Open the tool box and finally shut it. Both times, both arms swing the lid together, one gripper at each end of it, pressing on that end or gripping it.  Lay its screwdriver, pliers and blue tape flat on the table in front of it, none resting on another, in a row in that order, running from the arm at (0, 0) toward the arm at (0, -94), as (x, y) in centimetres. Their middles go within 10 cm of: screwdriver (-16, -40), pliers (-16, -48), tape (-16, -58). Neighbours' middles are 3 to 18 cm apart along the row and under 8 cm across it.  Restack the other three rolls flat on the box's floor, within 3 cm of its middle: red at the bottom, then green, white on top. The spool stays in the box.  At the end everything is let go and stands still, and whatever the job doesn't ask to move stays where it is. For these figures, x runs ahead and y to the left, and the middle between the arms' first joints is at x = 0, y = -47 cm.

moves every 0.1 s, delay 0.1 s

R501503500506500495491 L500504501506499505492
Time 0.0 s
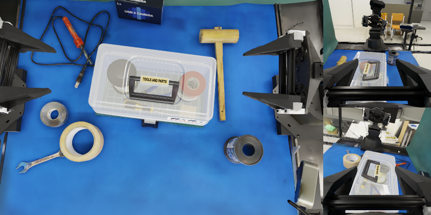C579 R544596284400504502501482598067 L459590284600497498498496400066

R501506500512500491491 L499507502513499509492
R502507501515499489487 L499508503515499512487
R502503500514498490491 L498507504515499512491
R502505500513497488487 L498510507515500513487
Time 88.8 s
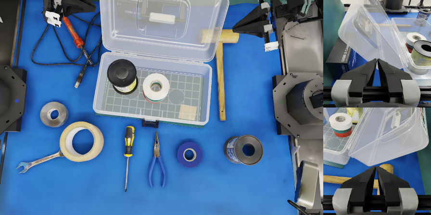C579 R556635330410544496489489599000 L464633343596521481483492402000

R491498504500500503500
R494499504
R496498505
R497497505
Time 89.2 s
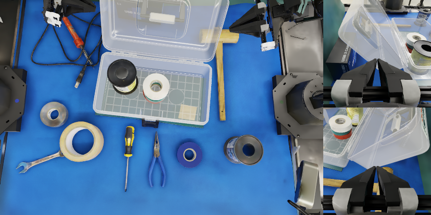C579 R554635330410543495489488599000 L464633343596521481483492402000

R498497505
R498498504
R497498505
R498499504
R499499502
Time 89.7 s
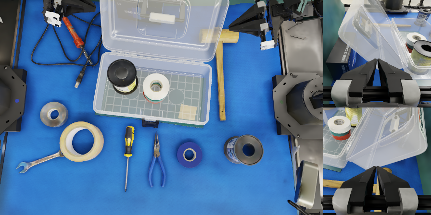C579 R553635331409542495489488599000 L464633343596521481483492402000

hold
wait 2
R494499501 L506499499
R488498501500499500500 L512498499
R484499501 L516498498
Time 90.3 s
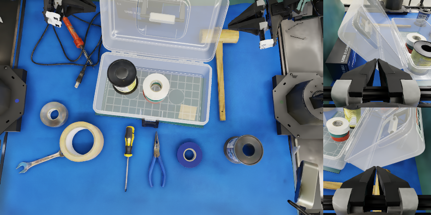C579 R552634332409541495489488599000 L465633343596521481483492402000

R485500500 L516499499
R487500501 L513499501
R491500500 L510498501501501500500
R494498499500500500500 L508498500
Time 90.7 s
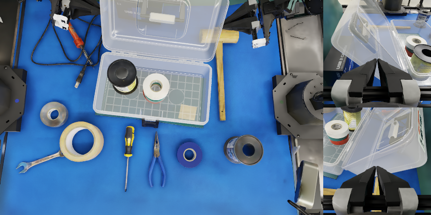C579 R547634332409541494488487599000 L469633341596521481482492402000

R493497498 L510497497501502499500
R491495496500498501500 L512496495501503499500
R490494495 L514495492501504499500
R490495494 L514494492501504498500
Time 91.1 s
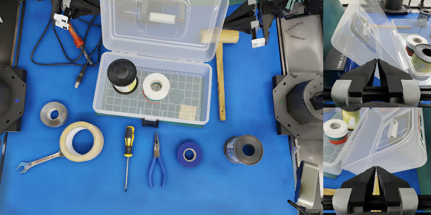C579 R547635333409542495489488599000 L469633341596522481483492402000

R490494495500498502500 L513495493501504498500
R490494495501497502500 L513495492501504498500
R490494494500497502500 L513495492501504498500
R490494495500497502500 L513495492501504498500
R490494495500497502500 L513495492501504498500
R490494494500497502500 L513495492501504498500
R490494495 L513495492501504498500
R490494494500498502500 L513495492501504498500
R491489491501496502500 L511491488501505499500
R492484488501494502500 L508486485501507499500
R492481485501493502500 L508483482501508499500
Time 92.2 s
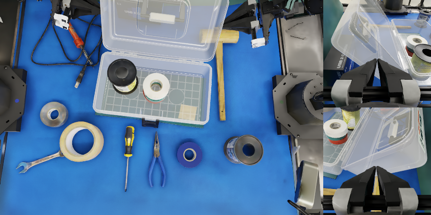C579 R547634332410542495488488599000 L469633341596522481482491402000

R492480484501493502500 L508481481502508499500
R493481484501494501500 L508482481502507499500
R493481483501494501500 L508481480502507500500
R492482482501494501500 L507481478502508500500
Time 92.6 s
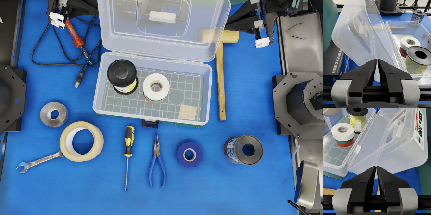C579 R547630329410543490484488598000 L469629338594523476478491403000

R492482481501493501500 L506481477502508499500
R493484479500493501500 L505482474501508499500
R493485477500493500500 L505483473501507500500
R493486476500493500500 L504484472501508500500
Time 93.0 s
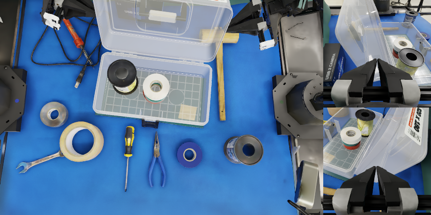C579 R547626324411543486478488597000 L468625333593524472473491404000

R494487475500493500500 L504486470501508500500
R494489473499493500500 L503488468501508500500
R494490472499493500500 L503489468501508500500
R495493471499494500500 L502491467501508501500
